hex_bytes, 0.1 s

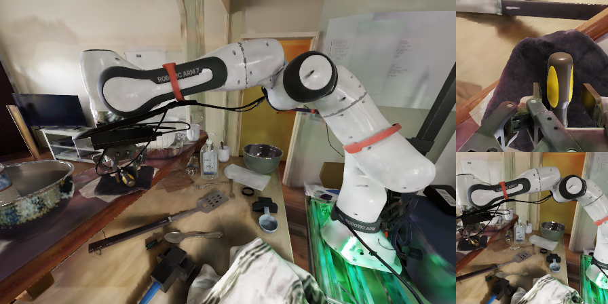R -320 273 429, -6 100 5, -74 -1 -67, 48. Camera 473, 2 38 93, 100 -4 0

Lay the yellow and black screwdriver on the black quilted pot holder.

8197CE71180080080072E
